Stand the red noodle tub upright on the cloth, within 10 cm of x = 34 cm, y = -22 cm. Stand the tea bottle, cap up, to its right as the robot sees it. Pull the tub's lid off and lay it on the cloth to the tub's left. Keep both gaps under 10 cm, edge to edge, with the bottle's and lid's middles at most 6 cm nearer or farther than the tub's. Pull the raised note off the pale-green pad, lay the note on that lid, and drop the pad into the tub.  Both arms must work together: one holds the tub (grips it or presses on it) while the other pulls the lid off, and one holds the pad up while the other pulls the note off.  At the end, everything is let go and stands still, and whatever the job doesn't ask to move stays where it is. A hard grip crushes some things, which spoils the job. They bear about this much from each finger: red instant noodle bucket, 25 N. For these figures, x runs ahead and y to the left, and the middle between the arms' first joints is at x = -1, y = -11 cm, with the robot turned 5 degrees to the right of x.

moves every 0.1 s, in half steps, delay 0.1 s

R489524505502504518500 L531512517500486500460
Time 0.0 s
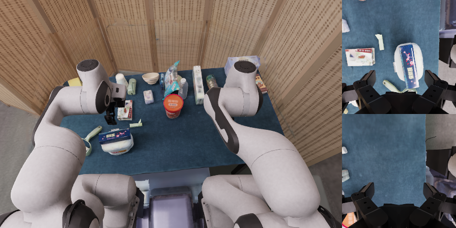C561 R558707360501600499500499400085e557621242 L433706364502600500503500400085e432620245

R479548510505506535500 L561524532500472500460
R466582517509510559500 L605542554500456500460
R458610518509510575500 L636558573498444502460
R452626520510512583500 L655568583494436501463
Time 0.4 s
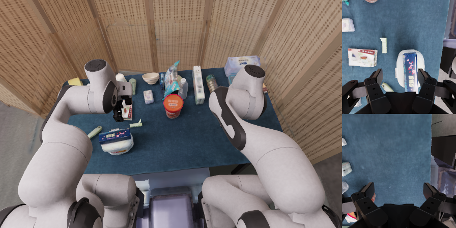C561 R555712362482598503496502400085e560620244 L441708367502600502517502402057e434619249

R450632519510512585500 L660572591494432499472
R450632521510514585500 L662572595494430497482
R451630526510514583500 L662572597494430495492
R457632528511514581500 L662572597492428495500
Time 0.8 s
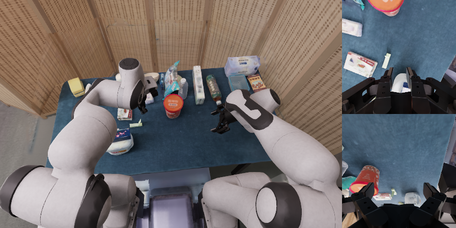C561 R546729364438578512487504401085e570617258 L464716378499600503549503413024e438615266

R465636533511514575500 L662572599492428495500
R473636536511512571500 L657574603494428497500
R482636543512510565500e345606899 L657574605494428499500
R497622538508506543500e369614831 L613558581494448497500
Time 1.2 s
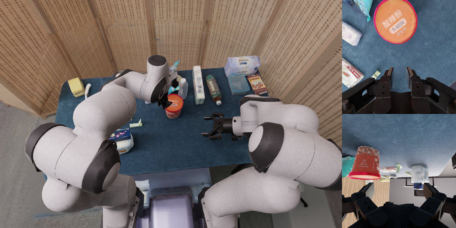C561 R537740367412542523476503403085e569616290 L487725389499600502577502436024e442614288

R504632522501504534500e401638792 L613558579494450497500
R504638504495502530500 L617560579496446498500
R504606496496500520500 L614554573498450500500
R502564500499498512500 L607550564498458500500
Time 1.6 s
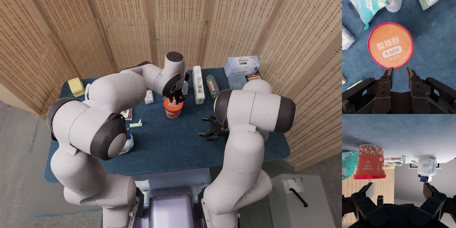C561 R535753370406523527472501404085e556627324 L503732399500600501591501459024e444619308

R503528508501498506500 L570540547496472500500
R501504512504500504500 L535528533496484502500
R499494512506500505500 L510516521498492502500
R499494508504502504500 L499508514498496504500
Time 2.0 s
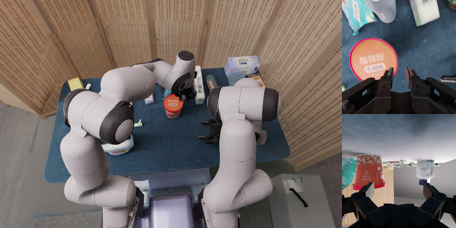C561 R536759370406521525474499404085e554636335 L514736405502600500596498471024e446624319

R500498504 L497504508
L500504504
R498504498 L502506502
R498504498 L502508500
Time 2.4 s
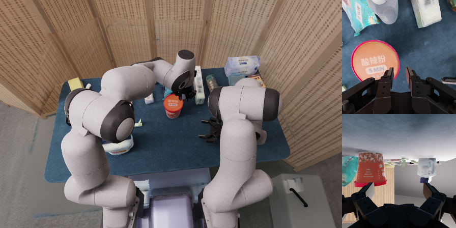C561 R536758371405519526473500404085e555636335 L514736406501600500596499473024e447625320

R498504498 L502506500
R498504498 L500504502
hold
hold
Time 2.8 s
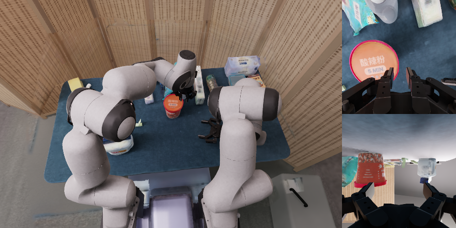C561 R536758371405519527473500404085e555636335 L514738406500600499596500473024e447625321

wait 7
L498520496
L497540494
L497554494
L499560494
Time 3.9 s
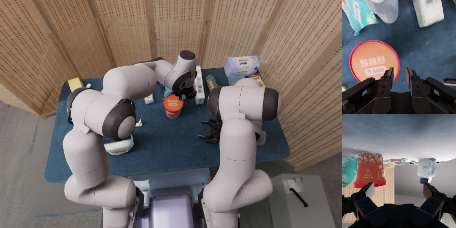C561 R536759371405519527473500404085e555636335 L514739406499600499596501472024e447626322

L502554498
L502546500
L504530502504498496500
L504518502506498497500
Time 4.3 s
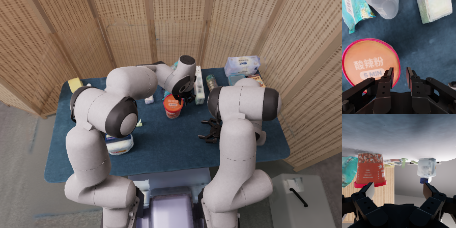C561 R536759371405519527473500404085e555636335 L513746405498600497596501472024e448628325

L504510502506498497500
L502506502504498496500
L502506502504498496500
L502506502504498496500
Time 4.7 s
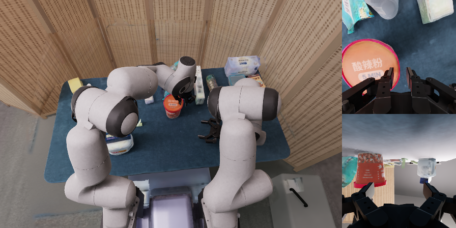C561 R536759371405519526473500404085e554636335 L514747405498600498596501472024e448628325

L500506500
L500504498
hold
hold
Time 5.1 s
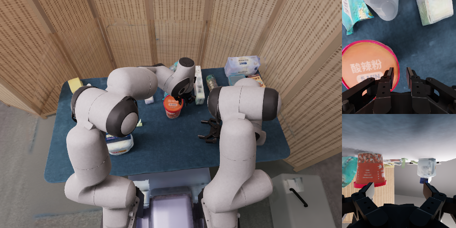C561 R536759371405519526473500404085e554636335 L514748406500600499596500473024e448628325

hold
L498496500
L498496500
L498496500
L498496500
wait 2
